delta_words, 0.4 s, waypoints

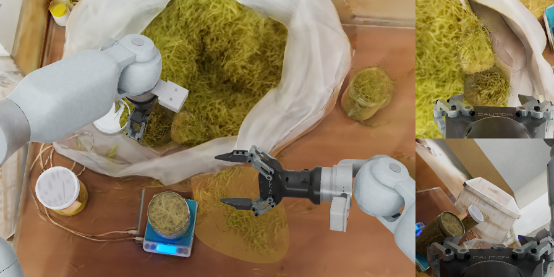R 19 1021 233, -97 22 11, -11 -78 62, 101. L -126 1180 404, 0 100 0, -43 0 -90, 97. Camera 1250, 0 96 29, 100 0 0

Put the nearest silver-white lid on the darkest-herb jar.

R left 3 up 4 near 2 tipaway 47 ccw 11 tipright 4 open 1 L left 35 up 35 away 2 cw 8 close 52
